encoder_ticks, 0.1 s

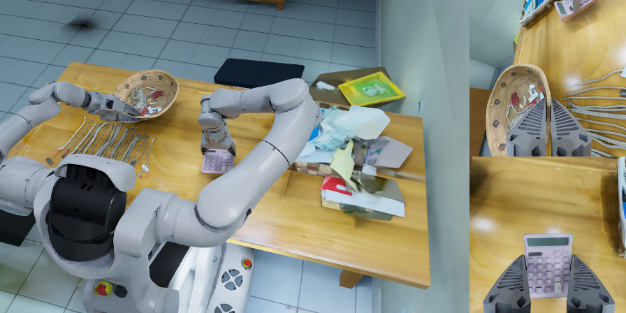R joints 38 -30 -131 -107 157 -15 -47, 510 -67 72, 26 4 -96, 17 -99 0, 109. L joints 59 66 16 -97 2 -1 -54, 588 297 97, 49 -42 -76, -84 -2 -54, 8. Camera -274 -334 1150, 58 15 -80, 25 -97 -1
2478,1706,557,830,3829,1882,1508,109,2722,2803,2231,947,2074,2034,1436,8

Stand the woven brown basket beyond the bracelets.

2458,1756,577,881,3848,1873,1505,102,2715,2795,2236,956,2083,2057,1437,1
